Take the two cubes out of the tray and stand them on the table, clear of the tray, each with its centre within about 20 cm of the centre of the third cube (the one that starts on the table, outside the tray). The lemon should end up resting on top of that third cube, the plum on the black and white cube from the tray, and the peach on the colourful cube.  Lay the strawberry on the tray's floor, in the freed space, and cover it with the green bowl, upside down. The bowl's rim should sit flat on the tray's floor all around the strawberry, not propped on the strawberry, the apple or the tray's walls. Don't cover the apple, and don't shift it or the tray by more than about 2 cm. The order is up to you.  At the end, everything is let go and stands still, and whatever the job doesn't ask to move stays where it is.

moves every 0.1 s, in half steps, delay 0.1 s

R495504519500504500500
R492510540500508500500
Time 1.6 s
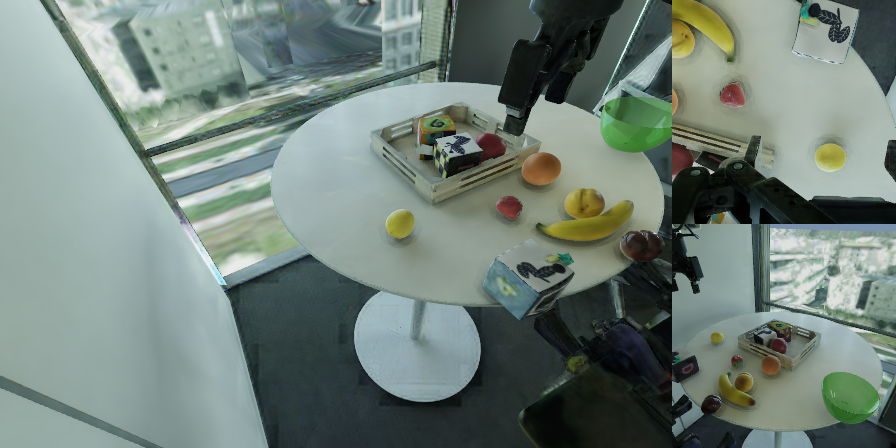C544 R556555349502600506422505437088e634450264

R489520579498516501500
R487526613498524501500
R486536651498532501500
R483544674498538501500
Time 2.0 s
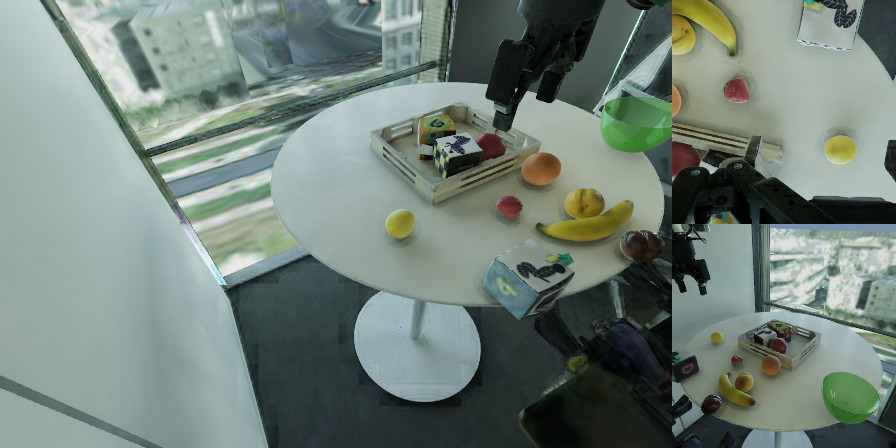C544 R555557357501600505418504443088e630450270

R480550687497540499500
R478554691496542500500
R474554693496542500500
R473554694497542499500
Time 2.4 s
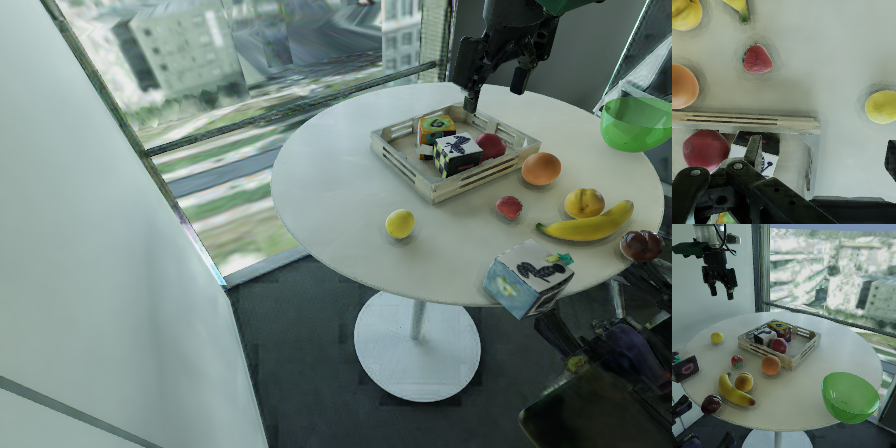C544 R554564380501600504408502460088e621452289

R475552695497540499500
R476550692497540499500
R479550690496542498500
R481548689496542498500
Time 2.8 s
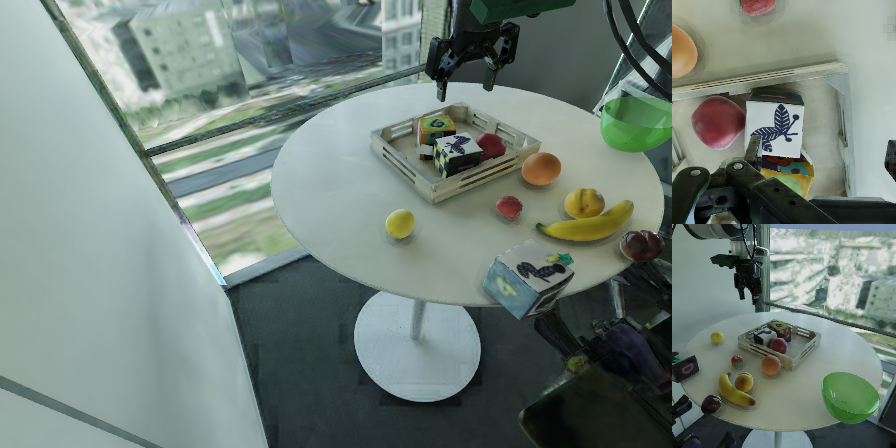C544 R552571406499600503402500479088e613461309

R481552685496540498500
R482558679496538498500
R482576649496532498500
R483592623496526500500
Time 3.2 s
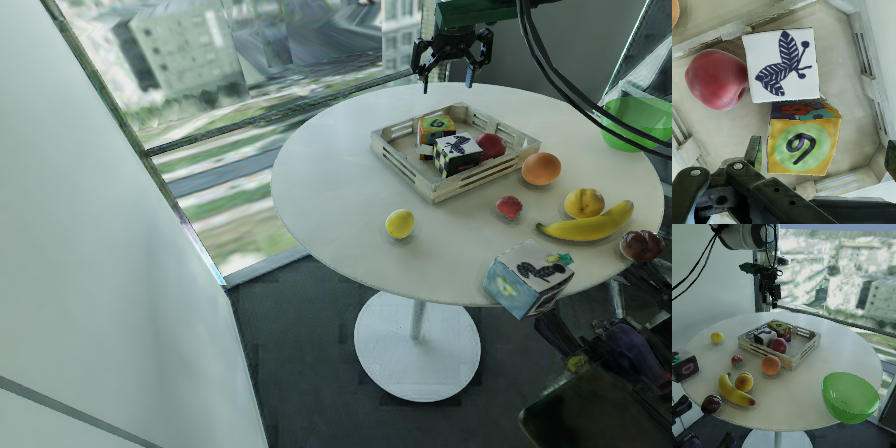C544 R551579429500600502400500498088e607476327

R484594582496518500500
R486586555497512499500
R492558529497508499500
R495532515
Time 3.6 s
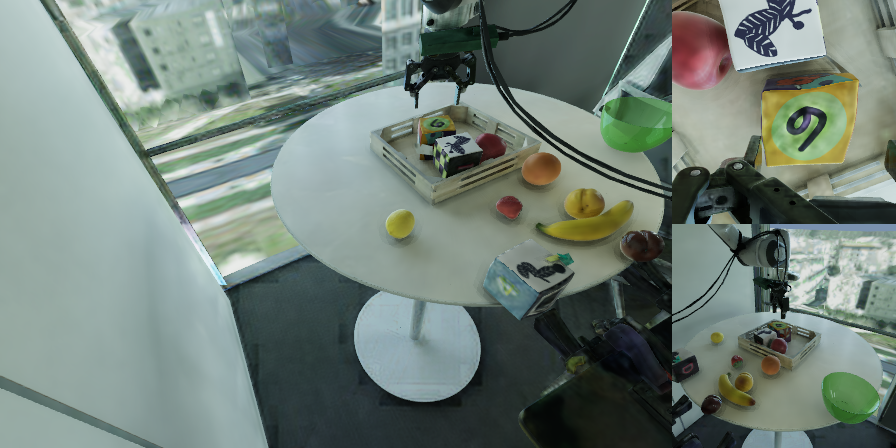C544 R550594440500600500400500505088e603491337

R497508511
R496496509
R496492509
R496494509
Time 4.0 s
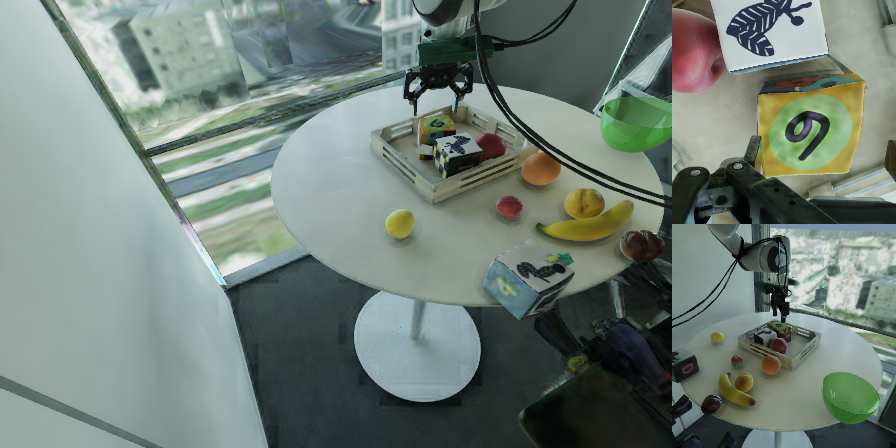C544 R549597441501600499400501506088e602494339

R498494508
R498494508
R497496507
R498498504
hold
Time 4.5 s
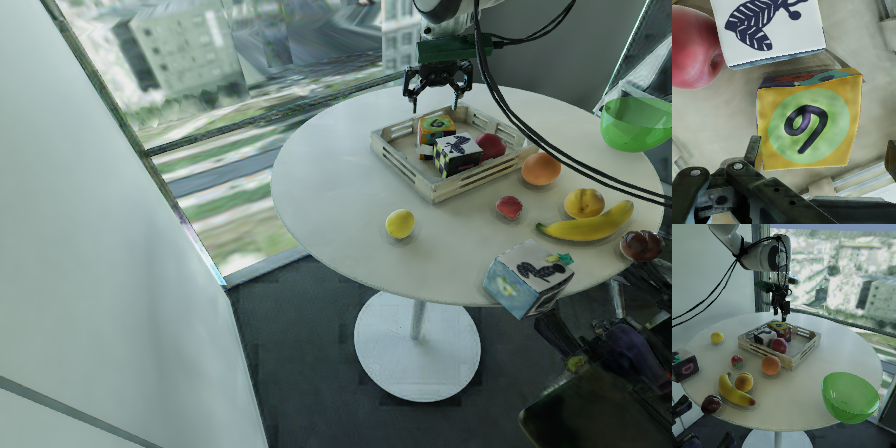C544 R549596442500600500400500507088e602494339

hold
hold
hold
hold
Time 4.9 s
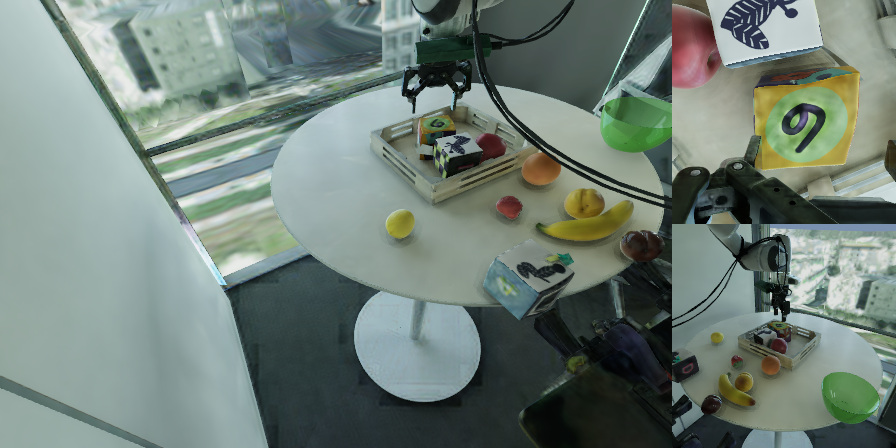C544 R549596442500600500400500508088e602495339

hold
hold
hold
hold
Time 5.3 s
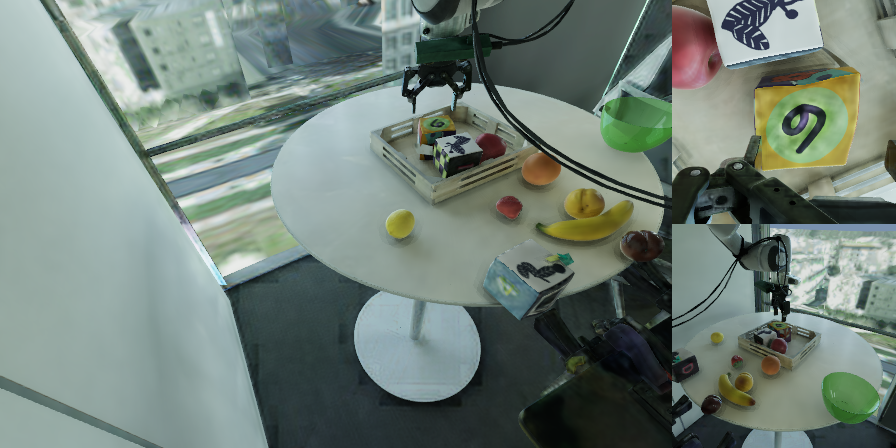C544 R549596442501600500400501508088e602495339

hold
R505508501500496500500
R511516503500494500500
R514526501500492500500
R516534500501490502500
R512538500501492502500
R510540501502492503500
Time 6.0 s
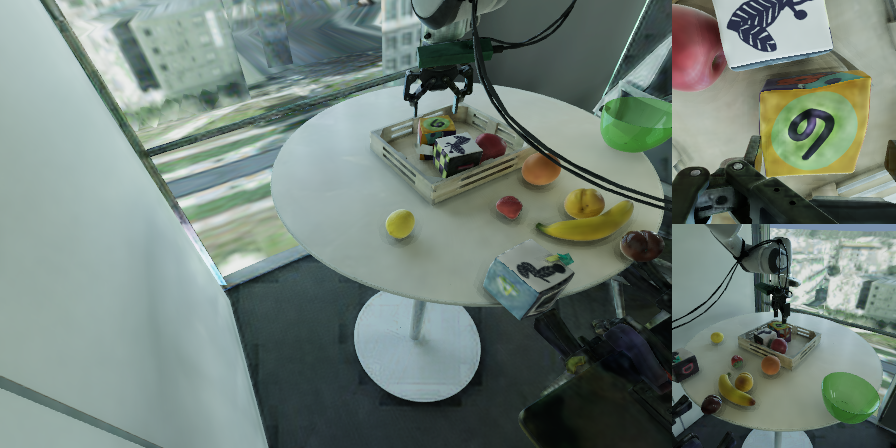C544 R550599441501600499400501506088e602496339

R505542501502494503500
R504542502504494502500
R502540503504496502500
R502540503504496502500
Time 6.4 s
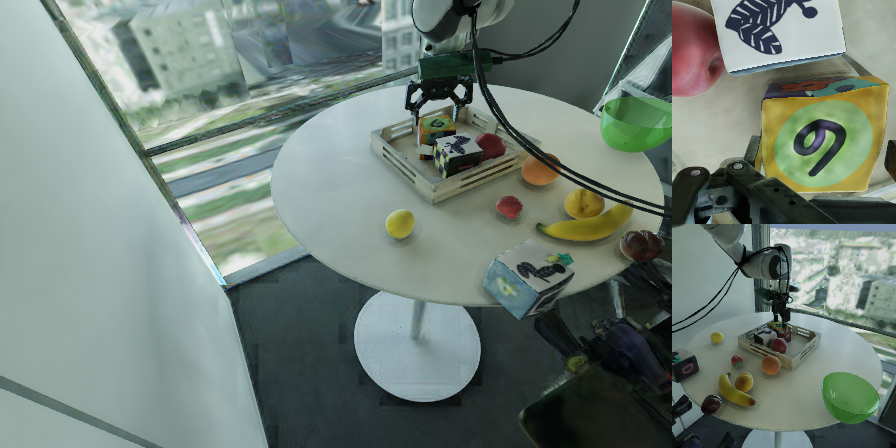C544 R551605441501600498400502506088e601498340

R502534503504496502500
R502532503504496502500
R504528500504496502500
R506526499504496502500
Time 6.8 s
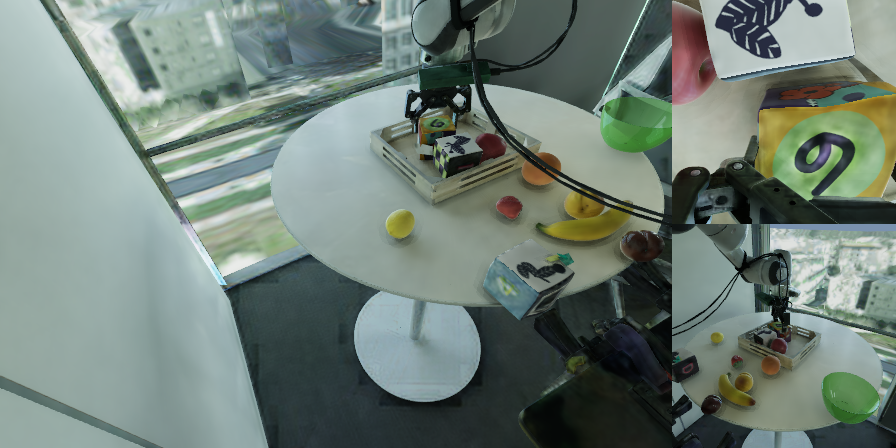C544 R551610441501600498400502506088e601500341

R506518499504496502500
R504512500504496502500
R504506500504496502500
R503502501504496502500
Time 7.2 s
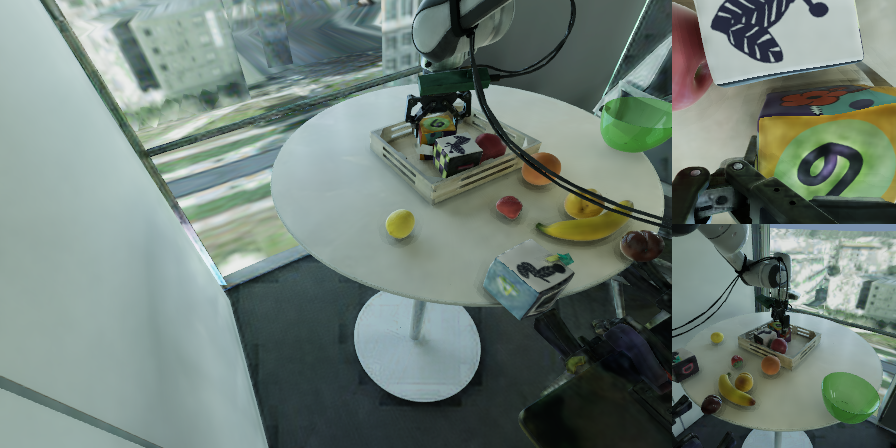C544 R551612441501600498400502506088e601501341

R503502501504496502460
R503502501504496502460
R503502498504496502460
R505500497501496502460
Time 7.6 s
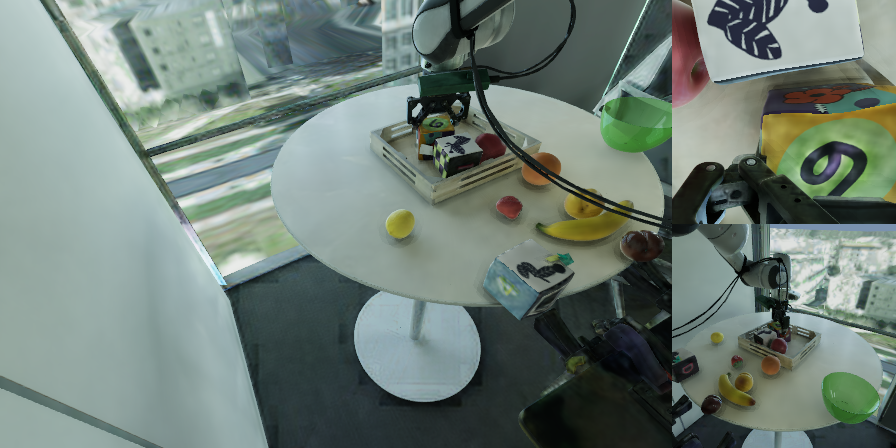C544 R551612441501600499400501505074e601501341

R506498494501498502460
R506496494500498500460
R503496493500500500460
R501496495
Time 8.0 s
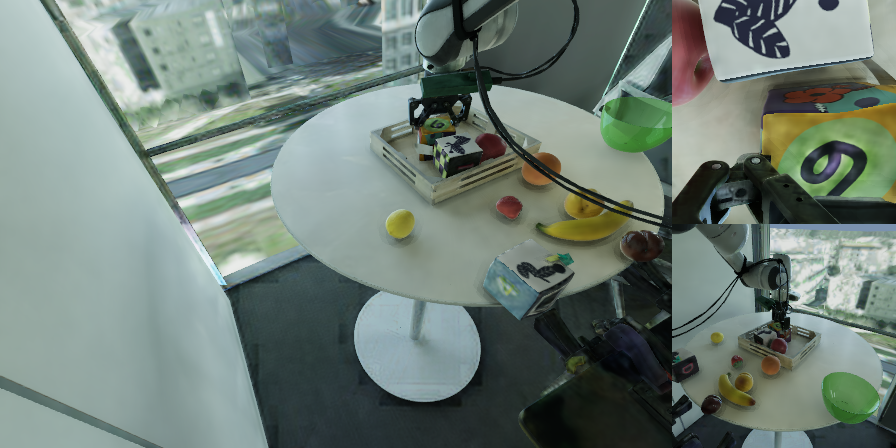C544 R552613441500600500400500504072e601500341

R498498497
R496498498
R496498500
hold
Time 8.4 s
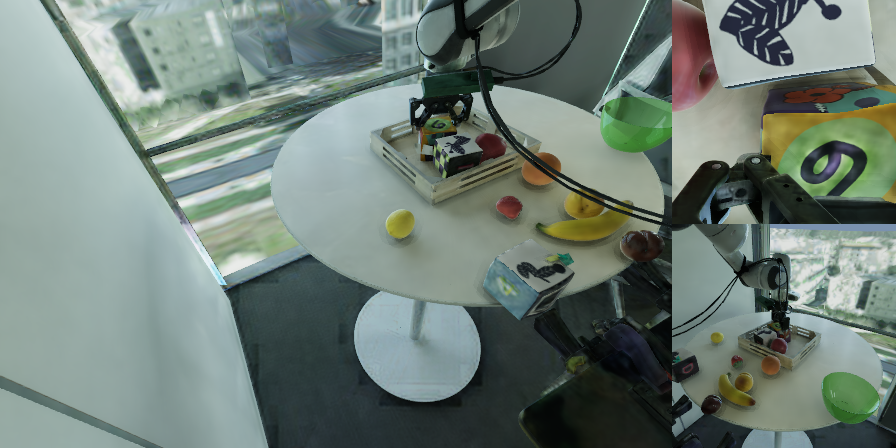C544 R552612440500600500400500504072e602499341

hold
hold
hold
hold
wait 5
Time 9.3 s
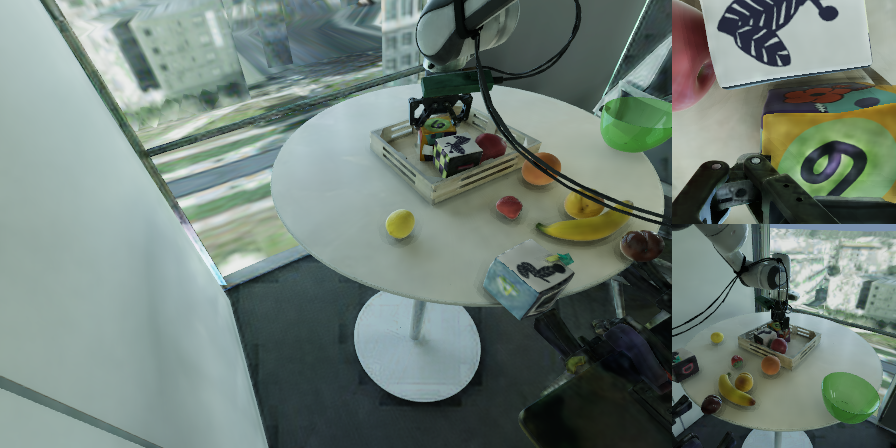C544 R552612440500600500400500503072e602499341

hold
R502478499
R503454493
R503408493
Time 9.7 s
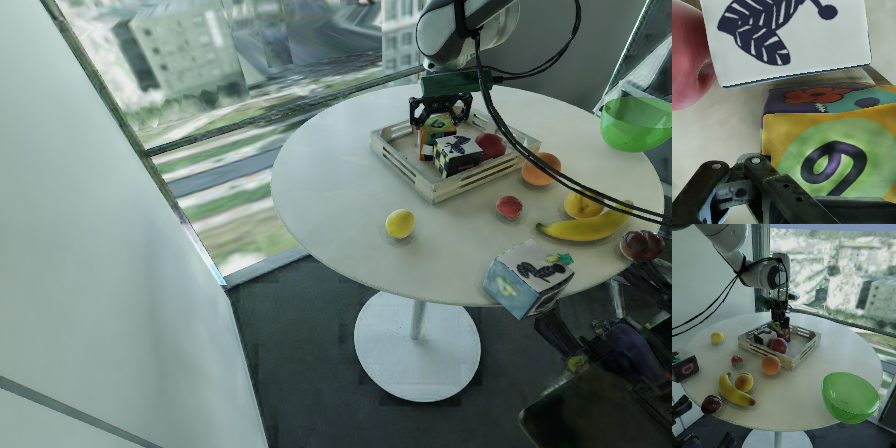C544 R552611441500600501400500504072e602498340

R505368490
R505342474495496499490
R504332460495492499490
R495370433495478499490
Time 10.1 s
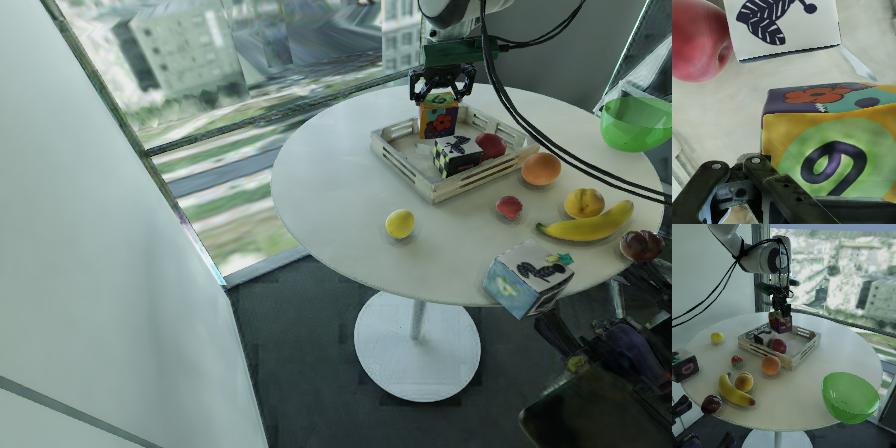C544 R551594442500600502400499504072e603491337

R486414411495464499490
R482476366493446497490
R480518332495434496490
R481538310495426496490
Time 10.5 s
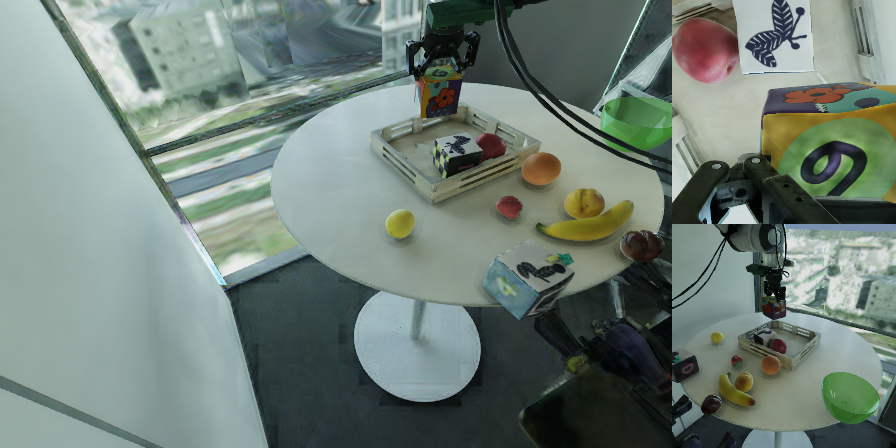C544 R547580432499600501401499488072e606480330

R486544298498424497490
R491538295499424498490
R494534298502424499490
R497530301502422499490
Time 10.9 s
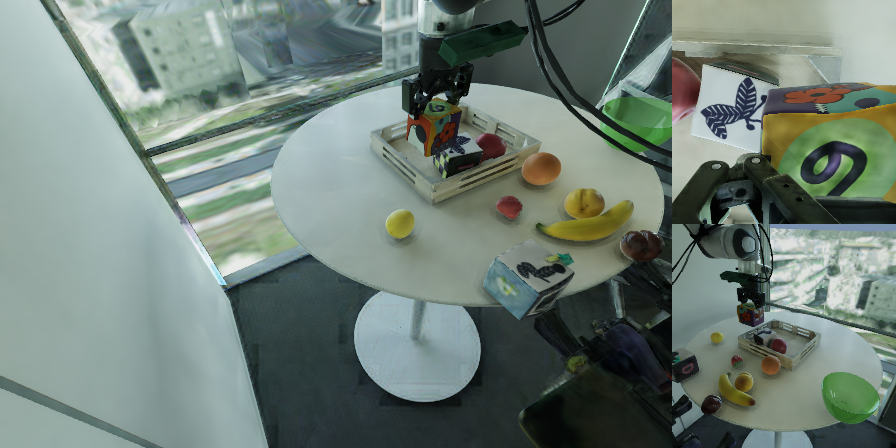C544 R540587405500600499412499453072e607470320

R497530306502422499490
R496530311502424499490
R494530317503424501490
R495526333503430501490
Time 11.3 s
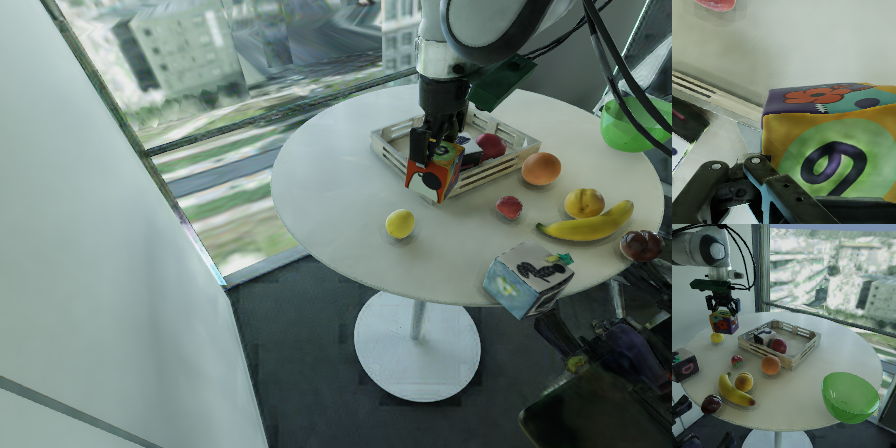C544 R536593377500600498435499424072e609462309

R497524348503436501490
R501528382503448501490
R504536411503458501490
R507550449503472501490
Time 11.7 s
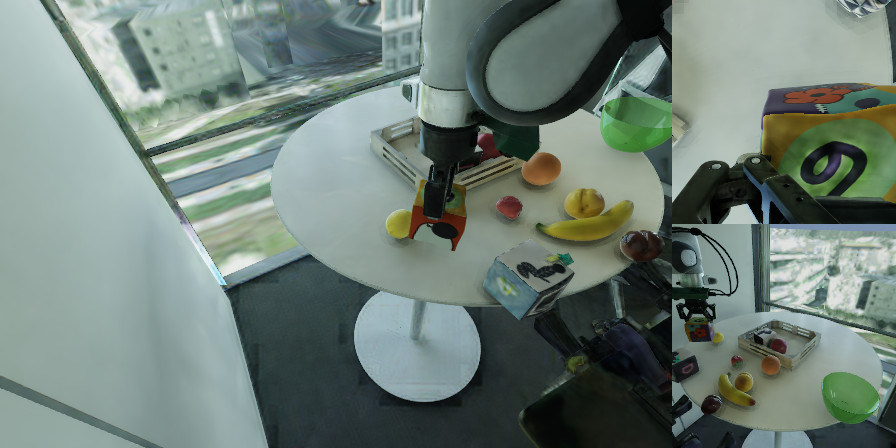C544 R533598354501600499461499408072e609459302

R507564477503484501490
R506560494501490502490
R503558505
R501550509
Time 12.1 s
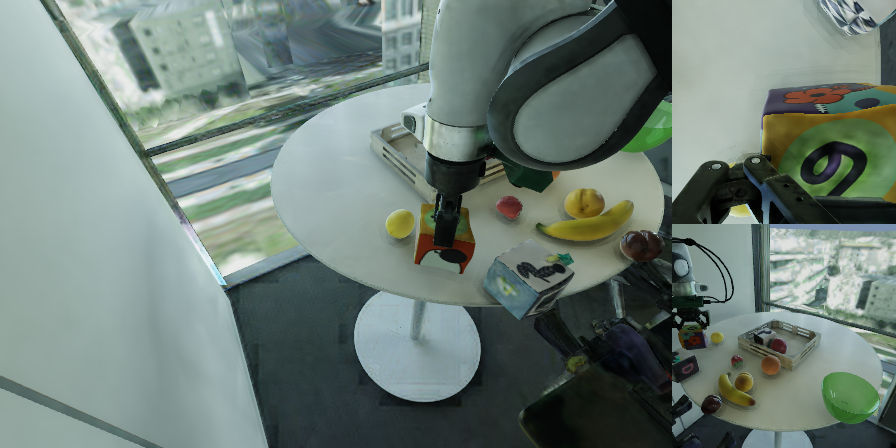C544 R534605348501600500470500404072e608460303

R499544510
R501536506
R502530503
R502522503
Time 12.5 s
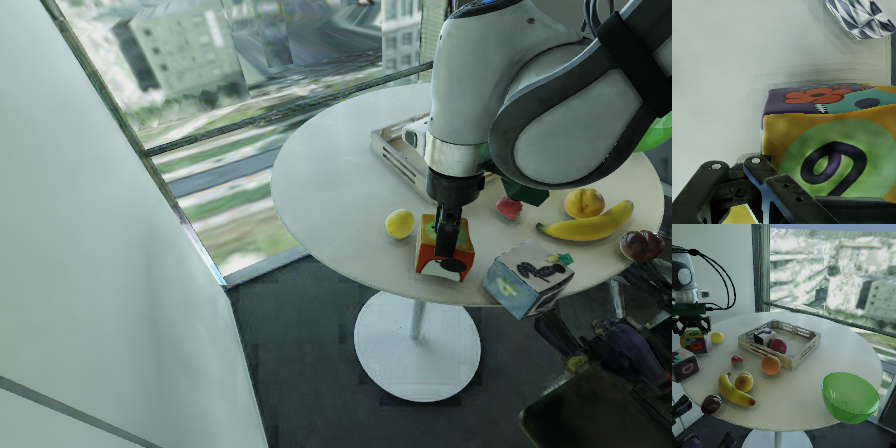C544 R535610348500600499472500404072e606462306

R501514506
R502510508
R502508508
R502508508
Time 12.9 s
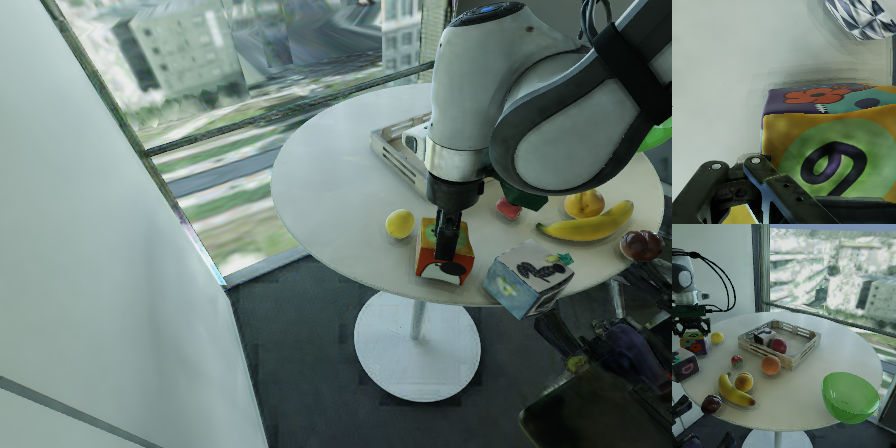C544 R535611348500600499472499404072e605462307

R502508508
R501508506
R499506503
hold
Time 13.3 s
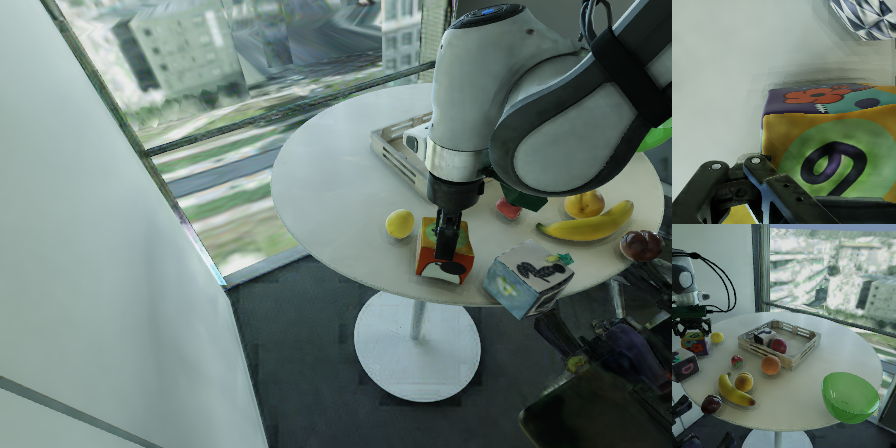C544 R535612348500600500471500404072e605463307

hold
hold
hold
hold
R499498503500500500516
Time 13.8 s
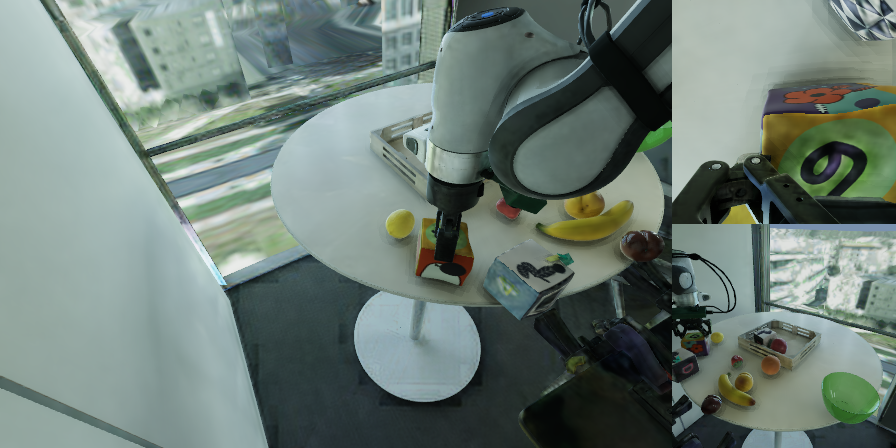C544 R535613348500600500471500404072e604463307

R499498503500500500516
R499498503500500500516
R499498503500500500511
hold
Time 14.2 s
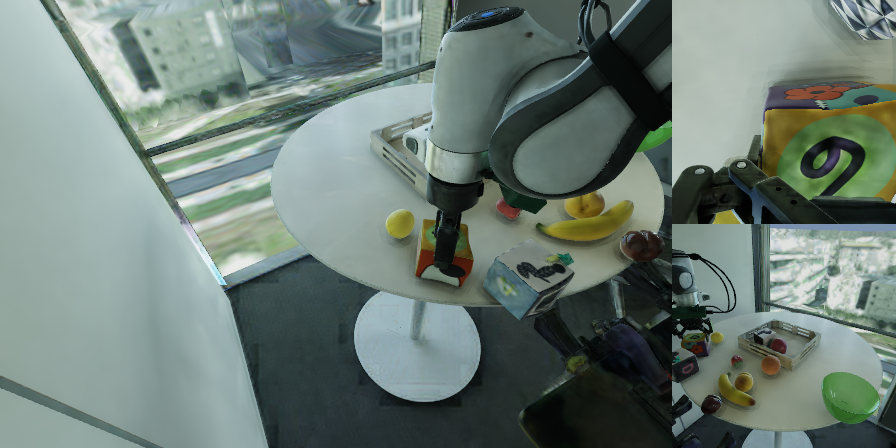C544 R535612348500600500471500404086e604463307

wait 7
R505478497
R509458495
R509426495
R509398492
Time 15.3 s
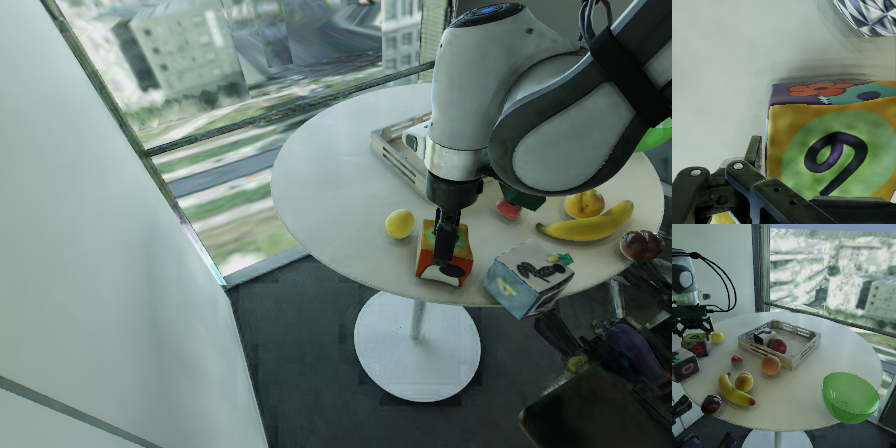C544 R535611349500600501470501404088e605462306

R515388510498494501500
R524388528498490501500
R537420573497480499500
R546450608497474499500
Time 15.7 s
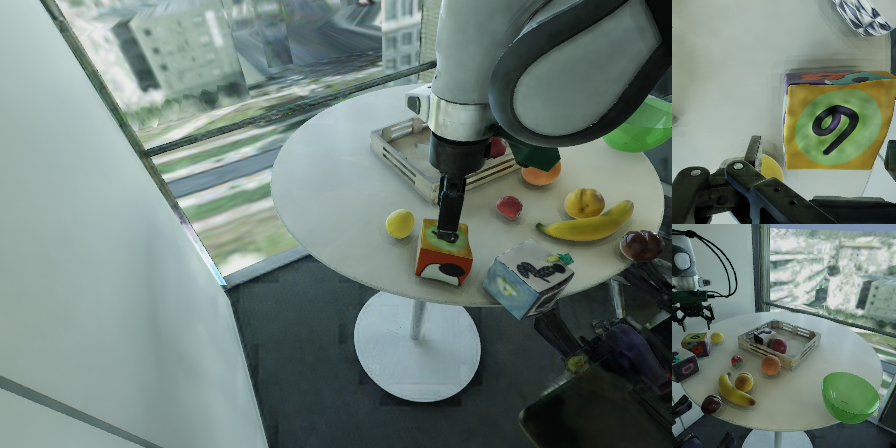C544 R536597353500600502472502404088e610458300

R552478637496468500500
R554494652494464501500
R551504658493462500500
R546508661493460500500
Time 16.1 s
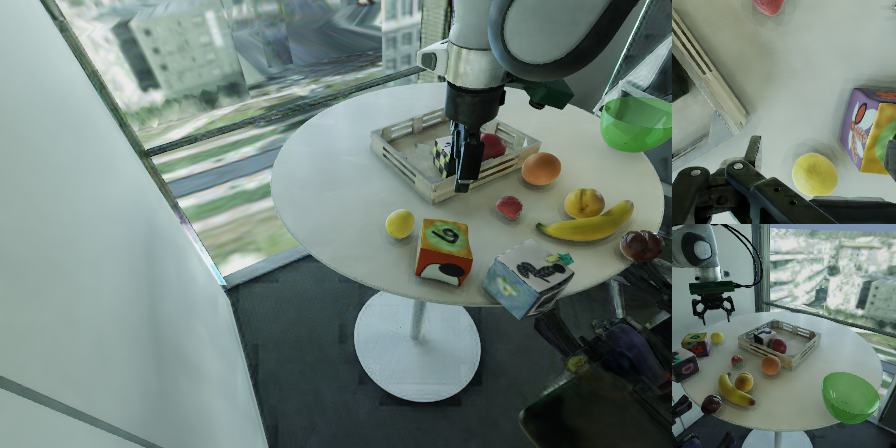C544 R545591374500600503486503401088e614458303

R542508662493460500500
R539508666495460499500
R534506660496462500500
R526506655496464500500
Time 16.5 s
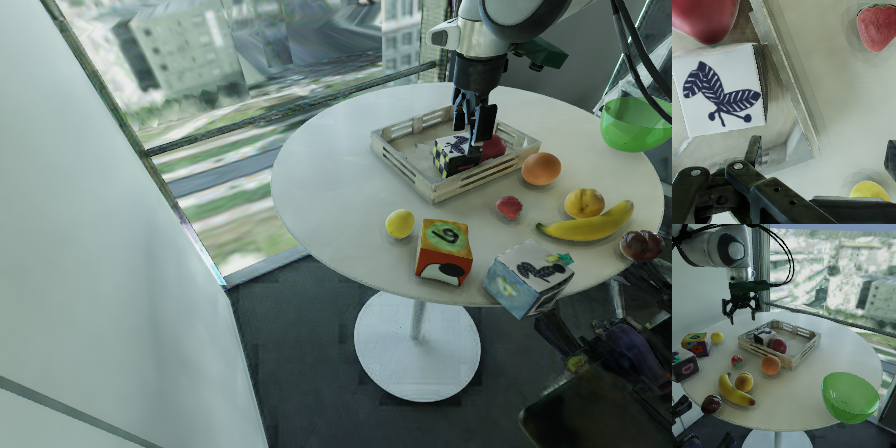C544 R554591398500600502504502400088e615463314

R516518626496470500500
R509530600496474500500
R499538557496482500500
R496540524496486500500
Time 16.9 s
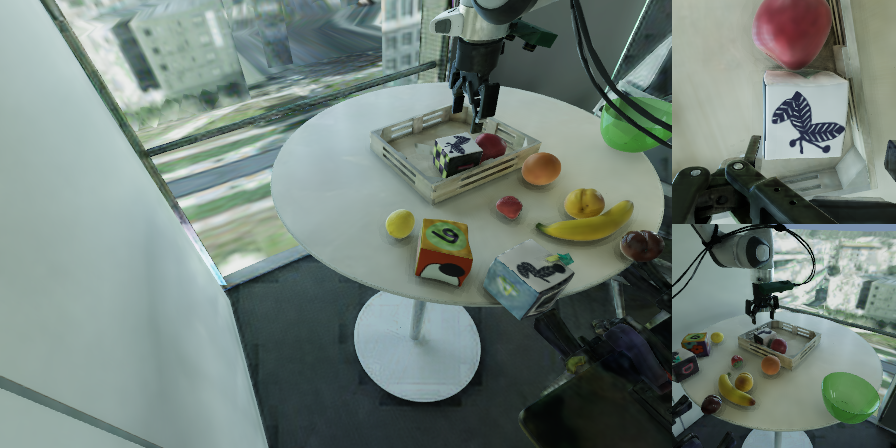C544 R560592416500600501516501401088e616471325

R492528507497490499500
R491514501498492501500
R489502502
R489498502
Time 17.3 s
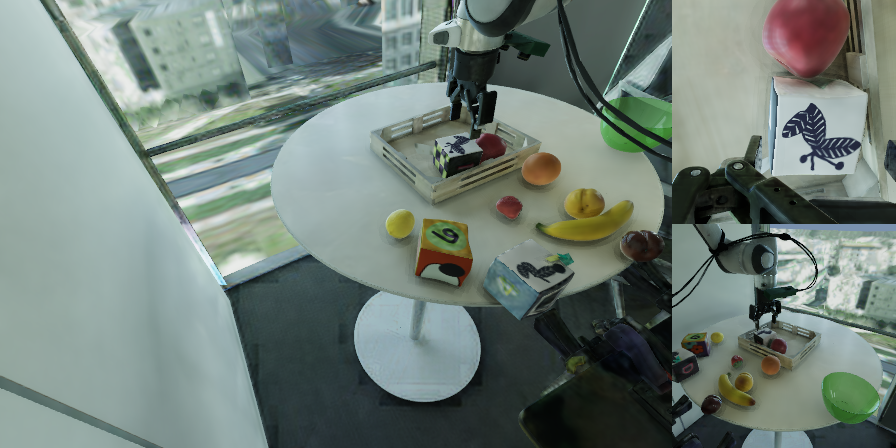C544 R560597418501600500519500402088e616474328

R489498502
R491500501
R490500499
R490502499
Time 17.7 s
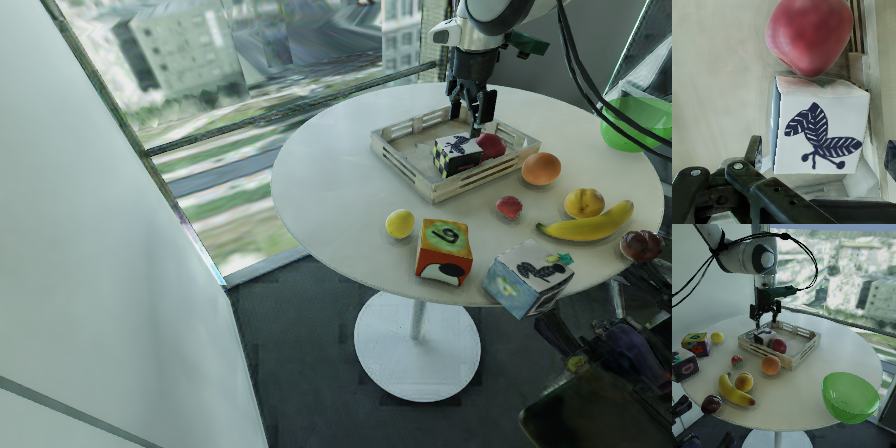C544 R560596418501600500521500402088e616474328

R492502498
R493502500
R495502499
hold
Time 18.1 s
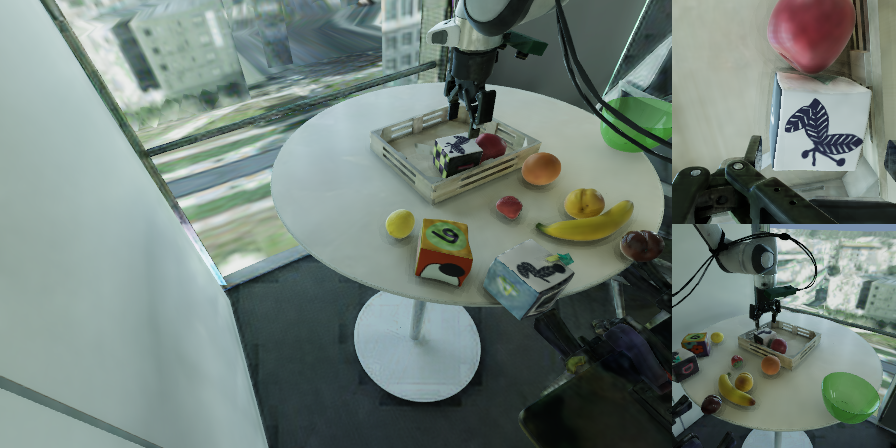C544 R559596418500600500522500402088e615474329

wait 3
R497510502500504500500
R494522506500506500500
R494534506500508500500
R494542506500508500500
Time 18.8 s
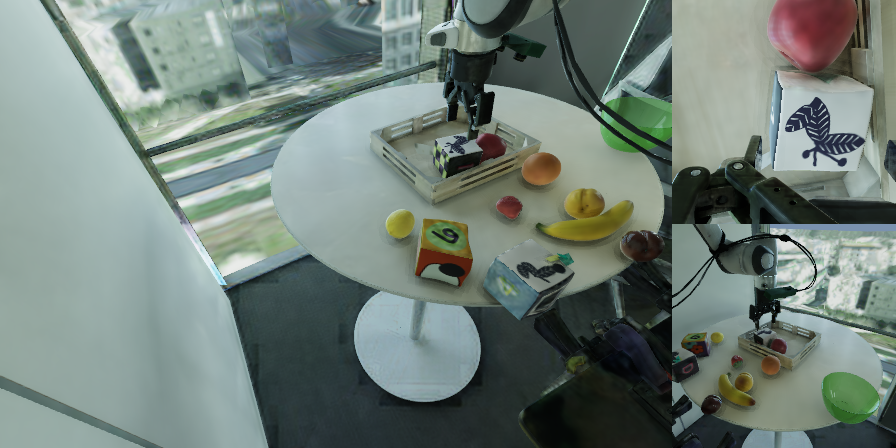C544 R559598418500600500522500402088e615475329

R497544507500508500500
R500544507502506499500
R502542508503506498500
R502540508503504498500
